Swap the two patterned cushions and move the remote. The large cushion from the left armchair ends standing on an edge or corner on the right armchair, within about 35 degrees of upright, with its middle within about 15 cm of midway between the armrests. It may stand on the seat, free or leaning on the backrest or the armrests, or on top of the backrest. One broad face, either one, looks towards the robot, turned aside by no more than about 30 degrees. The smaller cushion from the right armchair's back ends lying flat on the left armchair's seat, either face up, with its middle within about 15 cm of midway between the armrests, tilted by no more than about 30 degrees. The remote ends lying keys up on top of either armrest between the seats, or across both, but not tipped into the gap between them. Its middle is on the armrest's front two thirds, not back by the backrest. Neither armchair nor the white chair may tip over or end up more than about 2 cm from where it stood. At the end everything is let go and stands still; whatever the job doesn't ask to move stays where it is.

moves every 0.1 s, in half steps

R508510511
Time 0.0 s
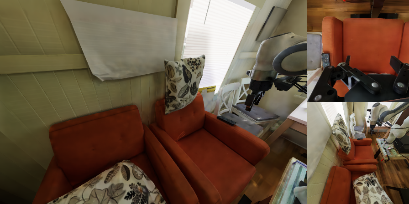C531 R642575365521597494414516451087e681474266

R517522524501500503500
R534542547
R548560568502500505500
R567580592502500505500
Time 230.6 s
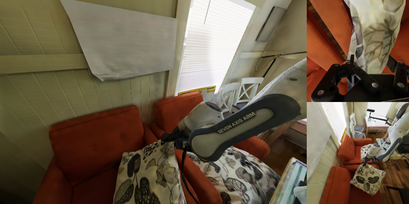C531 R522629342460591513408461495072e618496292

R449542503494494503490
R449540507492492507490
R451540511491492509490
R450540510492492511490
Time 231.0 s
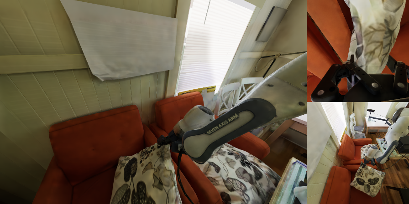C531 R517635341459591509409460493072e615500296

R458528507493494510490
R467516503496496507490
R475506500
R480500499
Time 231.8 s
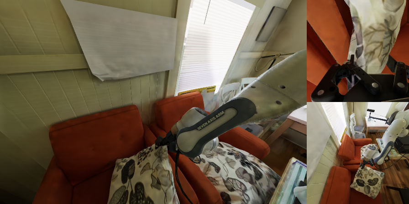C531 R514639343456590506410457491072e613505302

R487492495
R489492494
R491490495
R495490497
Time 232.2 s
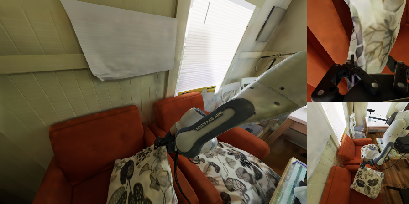C531 R512639342455589506411456491072e612506301

R498492499
R502494501
R504494502
R504494502
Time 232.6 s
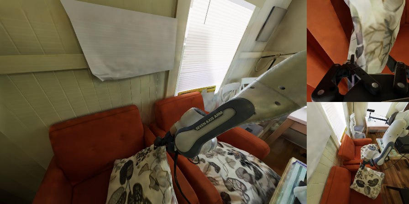C531 R512639342455589505411456491071e612506301

R504494502
R504496502
R504496500
R504496500
R504496500
R504496500
R503496499
R503496499
R503496499
R492502498497498501490
R480510499496494503490
R456524497492490507490
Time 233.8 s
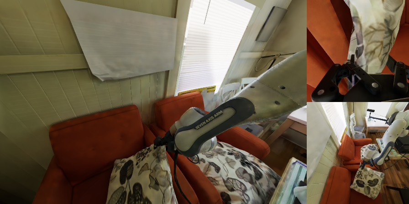C531 R511638342455589505411456491071e612506302

R434538497490484511490
R415556503488480514490
R405574509489478517490
R402586514489478517490
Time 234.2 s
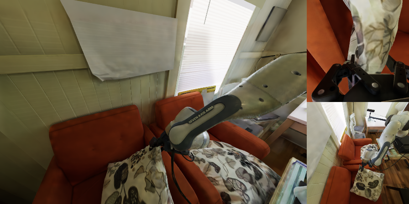C531 R503641341451587496414451485070e610512308

R400592515489478517490
R399590517491480518490
R399586517492478519490
R406578516495480518490
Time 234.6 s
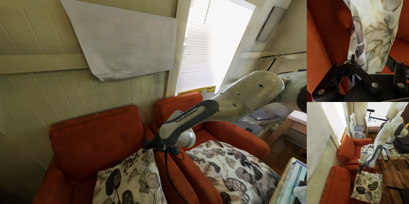C531 R491650342446583486420444479069e606525315

R414570518495482518490
R430558517497486514490
R443550518498488512490
R462540516498492508490
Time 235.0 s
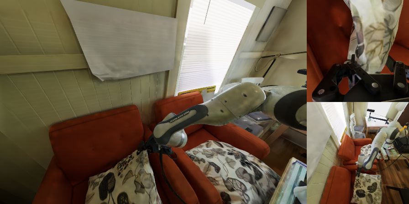C531 R483656343443580481424440476069e604536317

R475532514499494506490
R485526512500496504490
R488524510
R491524509
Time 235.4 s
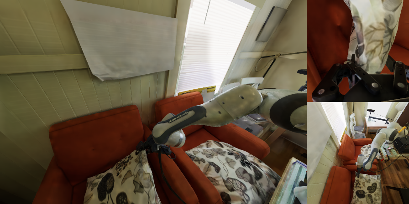C531 R481656343442579480425439475069e603539318

R493524510
R495524509
R496522507
R498514504
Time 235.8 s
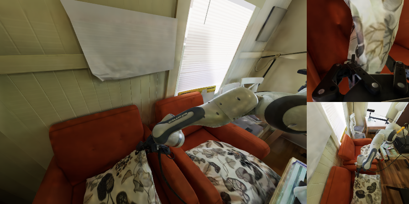C531 R480659345441578479426438475069e604542319

R498506499
R500500496
R502498492
R504498493
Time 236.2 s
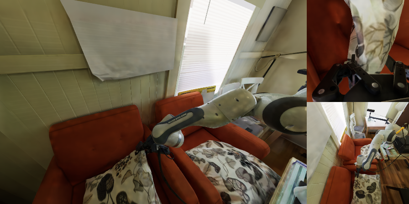C531 R480659345441578479426437475068e604543320

R505498496
R505500496
R505500496
R505500496
R505500498
R505500498
